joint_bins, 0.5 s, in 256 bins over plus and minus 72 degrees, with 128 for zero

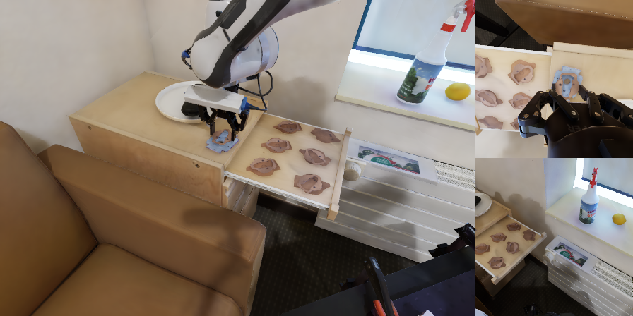R joints 25 53 1 -86 0 139 58, 634 302 24, 0 1 -100, 56 83 1, 62. Camera 45 432 492, 70 -21 -68, -24 -97 5

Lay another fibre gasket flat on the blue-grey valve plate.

130 131 126 130 131 129 127 215
